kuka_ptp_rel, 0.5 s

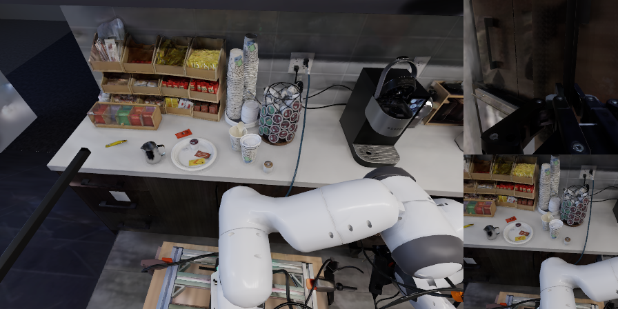R joints -81 60 -4 -99 80 124 -63, 212 -556 -123, 78 4 -63, 63 0 78, 15. Camera -204 2 852, 67 8 -74, 12 -99 0

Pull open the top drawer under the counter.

PTP_REL {A1 -1.22, A2 0.13, A3 -0.94, A4 0.14, A5 -1.06, A6 -1.30, A7 -0.40}
GRIP(0.4)
